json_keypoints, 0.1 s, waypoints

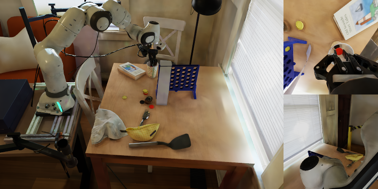R 586 388 87, 0 -1 -100, -26 97 -1, 31. Camera 457 -1002 1009, 2 76 -65, 100 -4 0
{"arm": {"points": [585.3, 389.2, 207.1, 592.3, 363.7, 87.3, 579.2, 413.0, 86.9]}}

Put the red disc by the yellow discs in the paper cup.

{"arm": {"points": [585.8, 388.0, 208.1, 593.8, 357.3, 87.9, 577.1, 419.6, 88.2]}}
